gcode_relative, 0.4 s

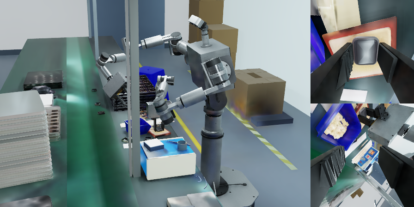R 559 -6 186, -47 67 -58, -66 16 73, 52. L 387 78 27, 1 0 -100, -100 -9 -1, 36. Base. Head 0 55. Camera 823 2118 931, -19 -92 -34, -98 20 0

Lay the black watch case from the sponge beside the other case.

T1 G91 G1 X-0.5 Y-0.3 Z2.9 A0.4 B0.5 C0.1 S62.9
T2 G91 G1 X0.9 Y0.9 Z1.5 A0.2 B-0.2 C0.0 S26.2
